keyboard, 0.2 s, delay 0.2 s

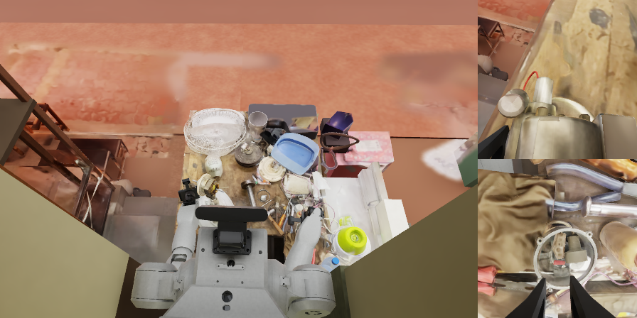R 318 1507 481, -7 100 2, 7 -1 100, 20. L -333 1603 752, -19 64 74, 96 -1 26, 80. Camera 1623, -2 86 52, 100 2 0

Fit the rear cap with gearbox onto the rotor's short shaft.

R> x1 L> a1 r8 x41
